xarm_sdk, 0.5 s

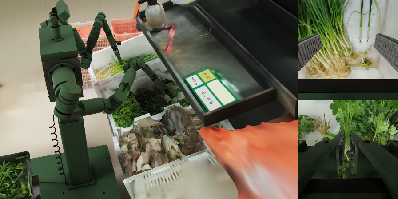R 629 -10 24, 57 6 -82, 11 -99 0, 8. L 396 433 73, 30 0 -95, -2 -100 -1, 85. Camera 3 -1772 1399, 21 77 -60, 96 -26 0
right.set_servo_cartesian([629.3, -9.9, 23.9, 180.0, -34.9, 6.2])
right.set_gripper_position(84)
left.set_servo_cartesian([395.7, 433.4, 73.1, -179.7, -17.7, -1.1])
left.set_gripper_position(850)

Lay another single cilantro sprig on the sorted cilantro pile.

right.set_servo_cartesian([666.6, -7.5, 6.7, 180.1, -36.7, 6.3])
right.set_gripper_position(241)
